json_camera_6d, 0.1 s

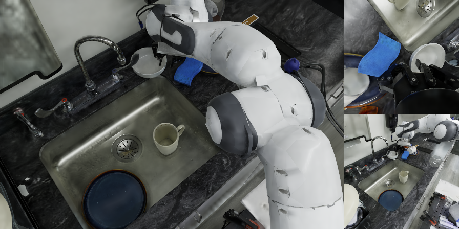R -23 -194 1057, -22 51 83, -97 -13 -18, 39. Camera 855, 0 -51 -86
{"arm": {"position": [-0.023, -0.194, 1.057], "rotation": [-0.016, 0.850, -0.527, -0.974, -0.132, -0.183], "gripper": 0.039}}

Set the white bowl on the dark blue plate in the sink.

{"arm": {"position": [-0.024, -0.198, 1.061], "rotation": [-0.011, 0.860, -0.509, -0.972, -0.128, -0.197], "gripper": 0.040}}
